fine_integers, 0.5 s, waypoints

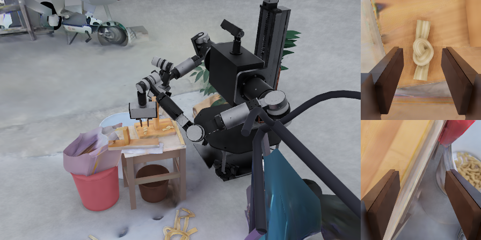R 495 -54 505, 48 19 -86, 34 -94 -3, 35. L 567 69 525, -8 -30 -95, -97 26 0, 29. Camera 868 1477 1529, -28 -78 -56, -94 34 0
49521,-5444,50475,-28790,-4898,-7904,3469,56673,6937,52520,17543,-22840,2770,2945

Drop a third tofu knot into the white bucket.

38345,4385,54092,-27479,-7601,-8690,3482,56659,6931,52532,17535,-22848,2770,3036
